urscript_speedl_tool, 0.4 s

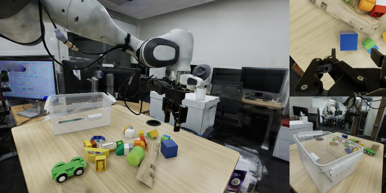R 117 241 508, -1 100 0, -32 0 95, 74. Camera 371, 1 24 97, 100 -5 0

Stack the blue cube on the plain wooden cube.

speedl(in_tool([0.001, 0.002, 0.064, 0.00, 0.00, 0.00]), a=5)
rq_move(41)
